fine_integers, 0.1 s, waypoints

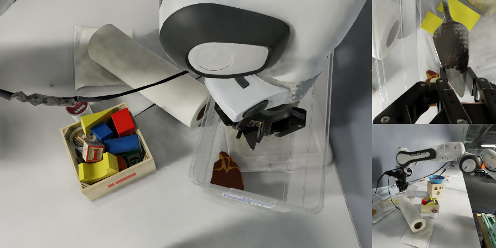R 786 2 90, 0 2 -100, 95 -31 -1, 30. Camera 659 -220 570, 4 46 -89, 100 -8 0
78607,233,9018,-25306,-18353,-97,2975

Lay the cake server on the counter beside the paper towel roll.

77731,-182,9507,-25389,-18217,232,48
